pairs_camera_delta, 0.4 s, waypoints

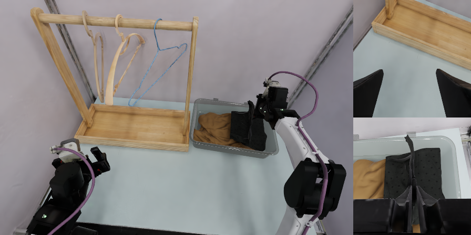R 375 -30 862, 14 -25 96, 98 16 -10, 8. L -307 147 667, -22 -53 82, 95 -30 7, 88. Camera 828, 3 -65 -76

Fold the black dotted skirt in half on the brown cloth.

R: position x=-2 y=-5 z=+1 rotation rx=+1.5 ry=-0.4 rz=-0.3 grip=-8 | L: position x=+0 y=+0 z=+0
